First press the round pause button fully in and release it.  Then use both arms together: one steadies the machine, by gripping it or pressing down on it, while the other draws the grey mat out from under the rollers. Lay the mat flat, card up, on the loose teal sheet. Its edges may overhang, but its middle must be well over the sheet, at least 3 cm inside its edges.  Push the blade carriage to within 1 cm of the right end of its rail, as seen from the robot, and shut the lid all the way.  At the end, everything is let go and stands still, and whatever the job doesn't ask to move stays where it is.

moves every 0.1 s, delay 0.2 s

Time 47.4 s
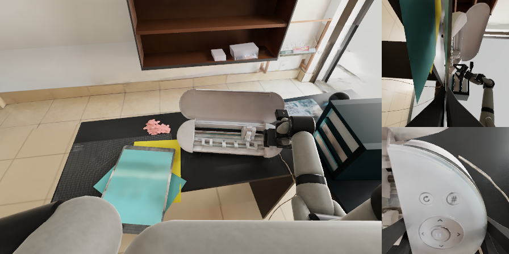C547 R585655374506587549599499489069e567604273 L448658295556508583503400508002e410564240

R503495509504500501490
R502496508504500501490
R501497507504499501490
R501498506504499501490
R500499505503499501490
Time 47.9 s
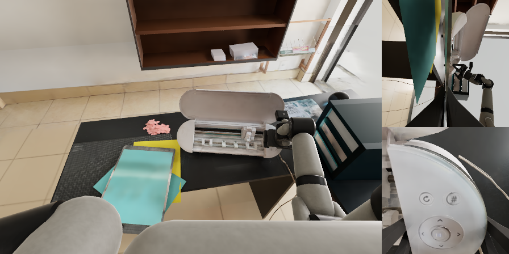C547 R585656374505586550600500490069e567604272 L448658295556508583503400508002e410564240

R501499504
R501498504
R501498504
R501498504
R501498504
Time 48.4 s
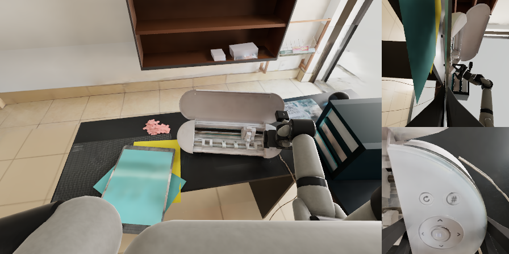C547 R585656375505586551600500491069e567604272 L448658295555508583503400508002e410564240

R501498504
R500498503
R500497503
R500497503
R500497503
R500497503
R500497503 L499499501
R500498503 L498499503
R500499503501500501521 L497499506501500499499
R500500503501500501521 L496499509
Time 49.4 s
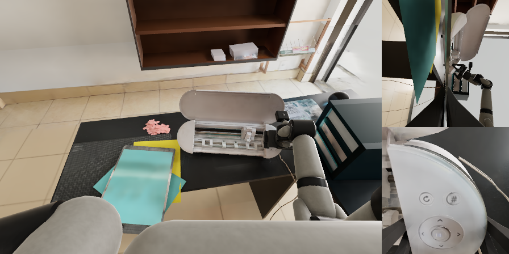C547 R585657375504586551600501491069e568604272 L448658295555508583503400508002e410564240

R499501501500500501516 L494499511501500499499
R496509494 L495499510
R496509491 L495500510500500499499
R495507489 L496500509
R496499487498500501500 L497502506497500500499
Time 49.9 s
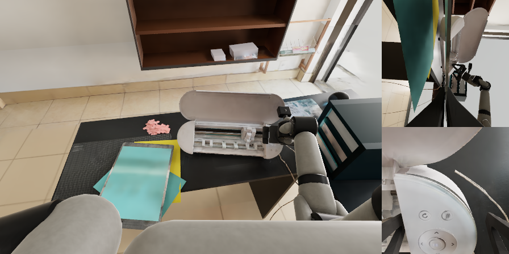C547 R587653378505583555600500491088e568604272 L446657299556506583501400507002e410564241

R497493484499500500500 L498503504495500500499
R497489481499499500500 L498505503493500501499
R498489479499500500500 L498505501492500501499
R494491482499499500460 L500505501491500501499
R490495484498499500460 L501507499490500500499
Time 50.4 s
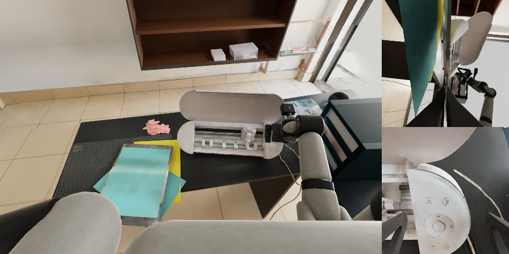C547 R587645374506581558600500491088e568605269 L444658301556512582501401514002e410564242

R483500488499499500460 L501508498488501501499
R477504492500498501460 L500511496486501501498
R472508494502497501461 L500512495486500501498
R471507497504496501477 L500512494486500501497
R470508498505496501500 L500513492485500501496
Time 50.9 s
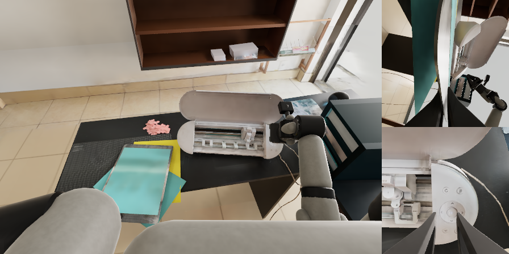C547 R579641372504579561600499494002e566608264 L445660303556524579501404528005e409560245

R472508498505496500500 L500513492486500502495
R471508498505496501500 L499511492489500502494
R472508498505496501500 L499510493491501502493
R472508498505496500500 L499509493493501501492
R471507498505496500500 L500509492494500501492
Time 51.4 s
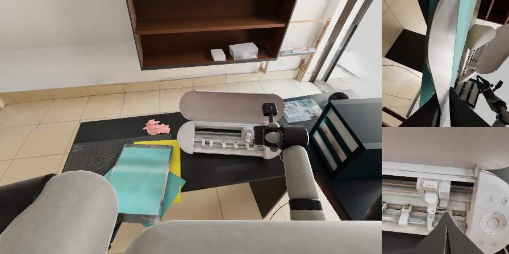C547 R564641374498570571600500503000e562610259 L445662303556535575503409541009e409557247

R475509500504497500500 L500509489495500501492
R479511502503497500500 L499509490495500501492
R486515506 L499509489495500501492
R491517509 L499508490495500501492
R495516512 L500506491497500500491
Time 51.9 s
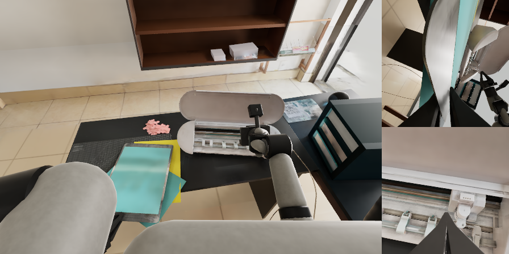C547 R553643377493563577600500509000e560610258 L445662304556537575503410543009e409557248

R496509515 L501503495
R497508510 L502501498
R499509507 L501501498
R499509505
R498509504
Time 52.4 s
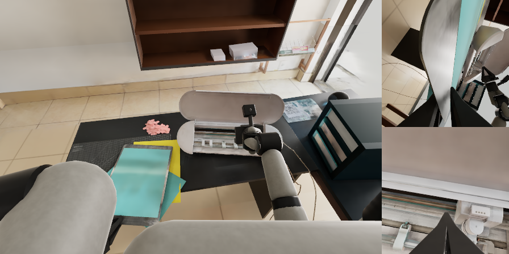C547 R551646383493563577600500509000e558609263 L444664302555539574503411545010e409557248

R498509504
R499508503
R498508502
R498508503
R498507501
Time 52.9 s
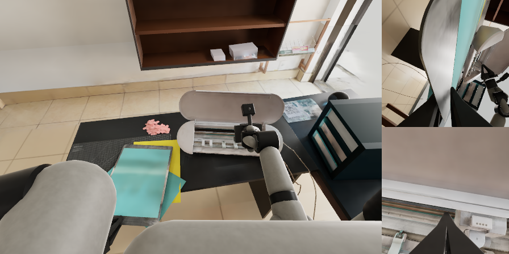C547 R551648386494563577600499509000e558608266 L444664302555539574503411545010e409557248

R498506499
R498505498
R498505498
R498505498
R498505498
R498504498
R499503498
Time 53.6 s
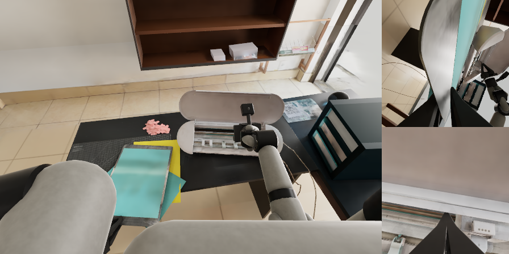C547 R551649387494564577600499509000e557607267 L444664302555539574503411545010e409557248

R499503498
R500502498
R500502498
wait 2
R503500499 L500499501500500500514
R505500499 L500499501500500500511
R510501499 L499498502501500500521
R513500499 L497494508503500500512
R516500498 L493495498503499501507
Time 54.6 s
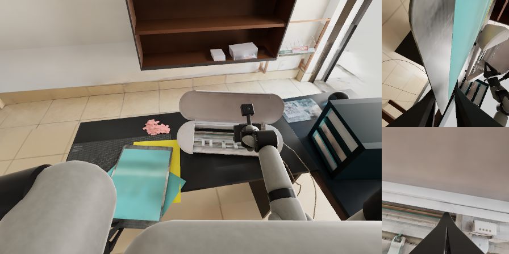C547 R552650387493564576600500509000e558607267 L445666298556541572503412548026e409557248

R515500498 L490495489
R518500498 L488494482502500500516
R520501497 L490493479501500500516
R521501497 L491485487501500500529
R520502497 L494479494501500500522
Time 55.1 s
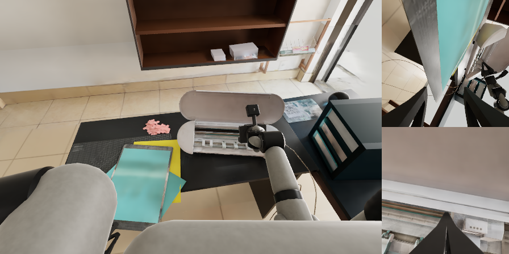C547 R557650386492564576599501510000e560608266 L441664292556540573503412547047e409554248

R515502497 L497482502502499500511
R511502497 L496484505503499501522
R509502498 L496483506503499500521
R509502498 L497483505502499500511
R509502498 L497486506
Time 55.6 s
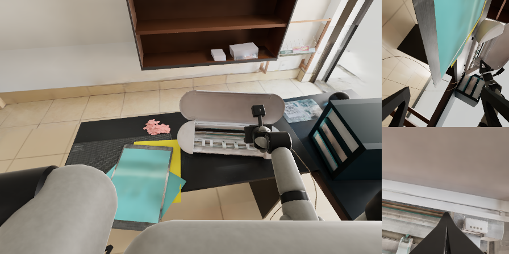C547 R562650386492564576600500510000e562608265 L440658287556541572503412548088e408547249

R508502498 L498488507503499500500
R507501498 L497488508503499500500
R507501498 L497488506
R506502498 L497488506
R506502498 L498489507503499500500
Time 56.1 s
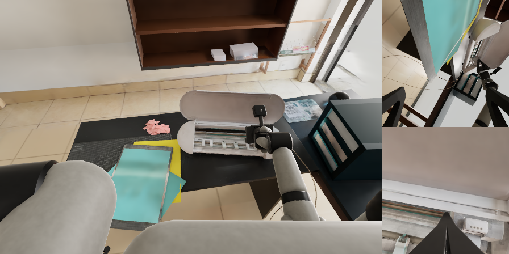C547 R562650386493564576600500510000e563608265 L439654286556542571504413548089e408543250

R504502498 L499493507503499500500
R504501498 L499495507
R503501498 L499495507
R503501499 L499495507
R503501500 L499496507
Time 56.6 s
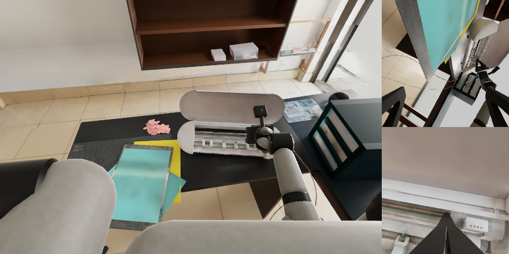C547 R563650386492564577600501510000e563608265 L439652287556542572504412548089e408541250

R503501499 L499497505
R502500499 L500498503
R502500500 L500498502
R502500500
R502500500
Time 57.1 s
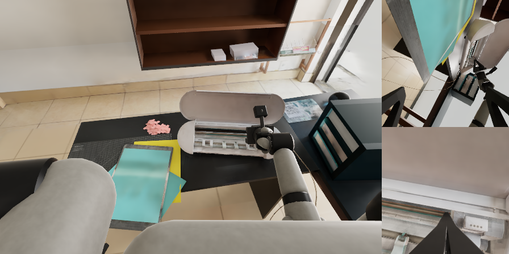C547 R563650386492564577600501510000e563608264 L439651288556540573503411546089e408541250

R502500500
R502500500
R500494497
R498488494500499500500
R498477492501495500528
R497469491502492501528
R509465494504487502540
R516467496504482503540
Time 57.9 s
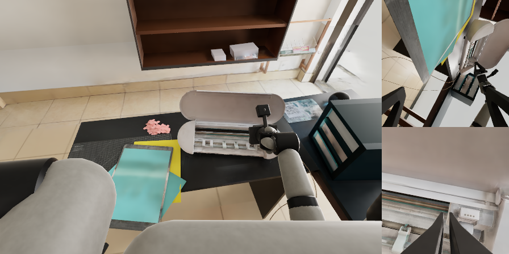C547 R566643382491563577599498513023e569608261 L439651288555540573503411546089e408541250

R528473496504480501537
R525472499506479502520
R524475501505480503517
R523481502504481503512
R515489502502486502506
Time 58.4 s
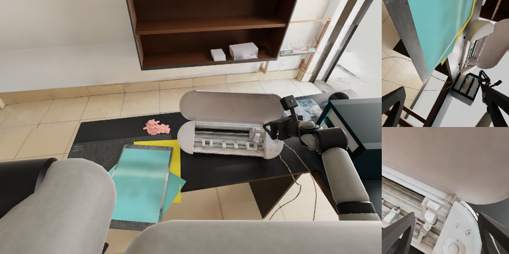C547 R581630379465557574590500543075e586602257 L439651288555540573503411546089e408541250

R515489502502486503509
R517485503504482504508
R518487504503488502505
R503490516503487503500
R488493527504481506500
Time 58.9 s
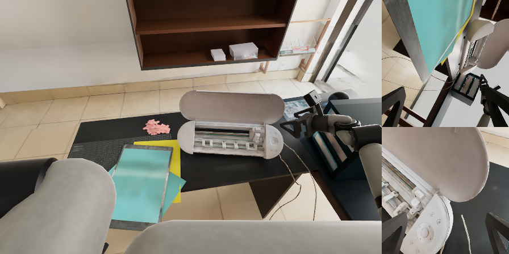C547 R596626379449554567579499561088e597594262 L439651288555540573503411546089e408541251

R482497532503484505500
R473495534504488503500
R463499527503492503500
R463506519501496503500
R469501505501497501500
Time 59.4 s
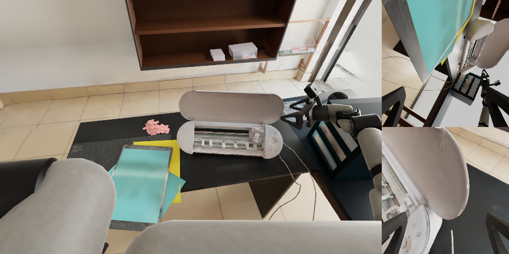C547 R590626392433548557565500576088e597586275 L439651288555540573503411546089e408541250

R475495493
R481486481499498499500
R486485472497499498500
R486486467496498498500
R483489466496497499500
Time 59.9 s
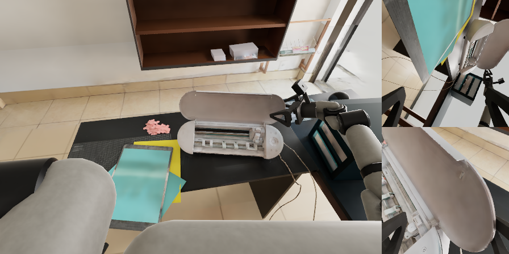C547 R582622388435550556564498576089e597589271 L439651288555540573503411546089e408541250

R481495465497497500500
R481500463497498500500
R481510462495500499500
R482515463495501499500
R483522466494502499500
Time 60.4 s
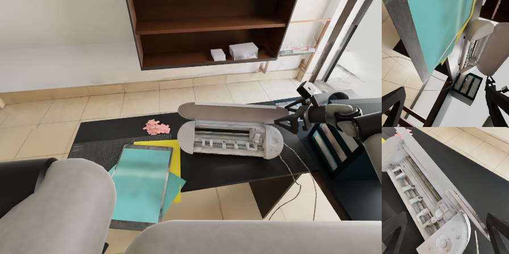C547 R579618372439556556566497575089e601592255 L439651288555540573503411546089e408541250

R484528468493504498500e498506473
R486532473493506498500
R487534477493506498500
R488537483494507498500
R489537489494507498500
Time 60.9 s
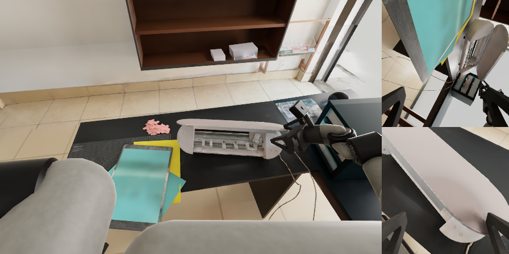C547 R576630359449565556573498568089e600596244 L439651288555540573503411546089e408541250

R490536495494507499500
R491531500495506500500
R493523502497504501500
R494515506498503500500
R494512508499503500500
